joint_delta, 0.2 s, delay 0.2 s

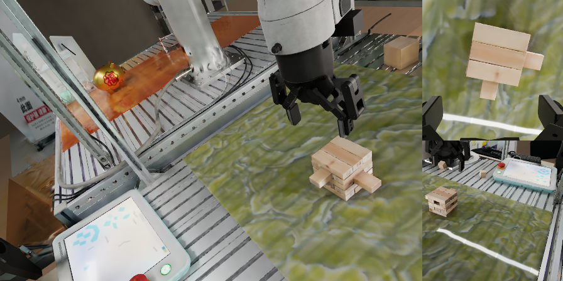R joints 1 18 1 -121 1 139 125, 577 22 167, 0 1 -100, -19 98 1, 85. Camera 824 308 476, -19 -80 -57, -80 46 -38

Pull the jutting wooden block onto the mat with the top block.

R511600491566495536627500
